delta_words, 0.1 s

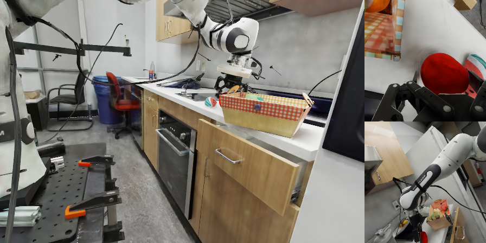R 226 135 857, -8 97 22, -88 -17 45, 88. Camera 378, 2 28 96, 100 -6 0

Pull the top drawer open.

R up 40 near 11 tipaway 0
